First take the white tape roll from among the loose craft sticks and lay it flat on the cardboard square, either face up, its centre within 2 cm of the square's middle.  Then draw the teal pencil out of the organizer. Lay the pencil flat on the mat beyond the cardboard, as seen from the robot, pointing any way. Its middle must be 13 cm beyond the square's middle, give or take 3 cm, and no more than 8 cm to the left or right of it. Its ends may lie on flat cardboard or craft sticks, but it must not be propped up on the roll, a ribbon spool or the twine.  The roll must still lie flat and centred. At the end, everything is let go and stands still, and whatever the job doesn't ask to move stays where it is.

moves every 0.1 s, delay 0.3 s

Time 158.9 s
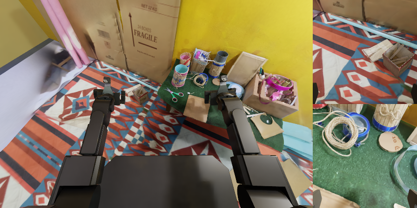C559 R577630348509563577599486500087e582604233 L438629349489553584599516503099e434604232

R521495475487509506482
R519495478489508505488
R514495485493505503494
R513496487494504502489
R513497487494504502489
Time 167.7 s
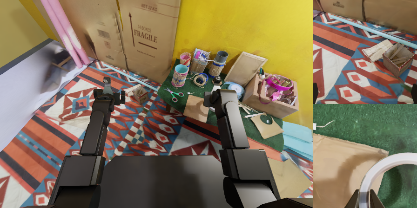C559 R562636336505590542600499490011e572605239 L438629349489553584599516503099e434604232

R480507500499497500490
R486514499e503499503
R491517500499499500490e506499503
R491520498498496500490
R499518498
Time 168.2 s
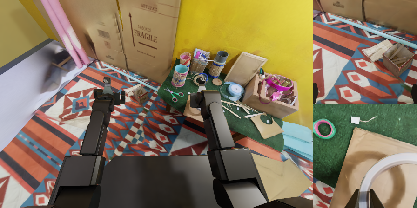C559 R549637336502590544600500496011e566606240 L438629349489553584599516503099e434604232

R502512498
R502512498
R503512498
R503513498e510498502
R502513498e511498503
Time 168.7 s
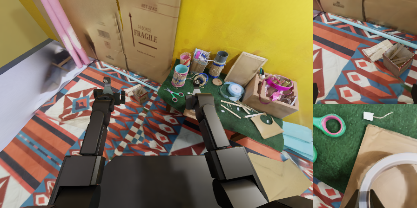C559 R545642337500590544600500499011e566606240 L438629349489553584599516503099e434604232

R504513498
R511512499
R510509499
R510507499
R509505499
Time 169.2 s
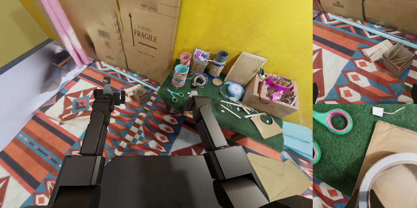C559 R542646336499590544600501499011e567606241 L438629349489553584599516503099e434604232

R509504499
R510504499
R509504499
R508503500
R504502500
R502502500
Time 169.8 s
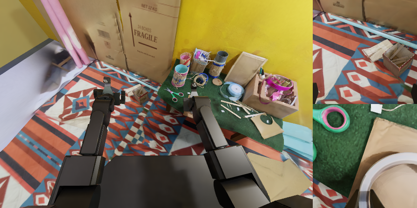C559 R544647336500590543600501499011e567606241 L438629349489553584599516503099e434604232

R502502499
R502502499
R502501499
R501501499
R501501499
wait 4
R500501499500500500517
R500501499500500500517
R500501499500500500515
R498498500
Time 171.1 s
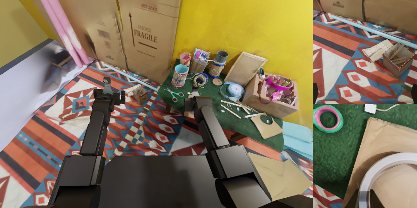C559 R544647336500590543600500499012e568605241 L438629349489553584599516503099e434604232

R498498500
R498498500
R498498500
R498487500
R498476500
R507464505504500498500
R517460508507500496500
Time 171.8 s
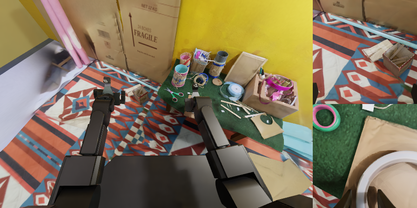C559 R545648336500591541600500499027e569605241 L438629349489553584599516503099e434604232

R530469510509501493500
R537479511510501491500
R537486509509501491500
R540486509509502491500
R539488508509502492500
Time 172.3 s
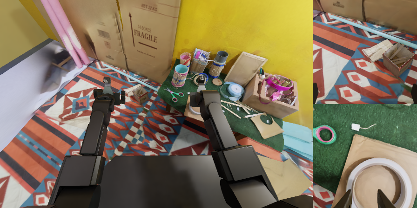C559 R552634339506586550600494499027e574605241 L438629349489553584599516503099e434604232

R539489506508502492500
R539491504507502491500
R539491504507502491500
R538492504507502492500
R539492504507502492500
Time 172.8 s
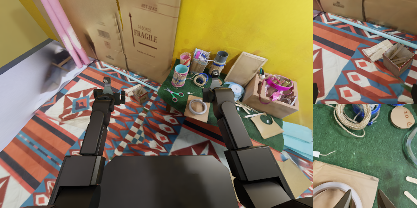C559 R570627345518575563598482494027e583602241 L438629349489553584599516503099e434604232

R540494503507503491500
R540495502507503491500
R539498502506503492505
R540498502505503491505
R541496503506503491500
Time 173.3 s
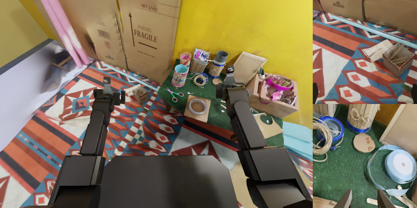C559 R586620351527560575595472488027e591600239 L438629349489553584599516503099e434604232

R541494504506502492500
R541495505506503492500
R541495506506503492500
R539497509506503492500
R540494513506503492500
